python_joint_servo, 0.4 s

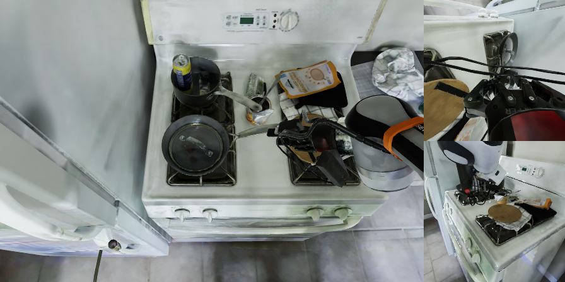R joints 12 -14 -13 -141 67 132 -30, 523 131 170, 35 71 -61, 14 60 79, 49. Camera 192 325 833, 44 -3 -90, -6 -100 0
arm.servo_j([0.217, -0.238, -0.222, -2.455, 1.165, 2.301, -0.516])
arm.gripper.move(0.049)

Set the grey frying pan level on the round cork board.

arm.servo_j([0.255, -0.118, -0.257, -2.487, 1.580, 2.299, -0.848])
arm.gripper.move(0.050)
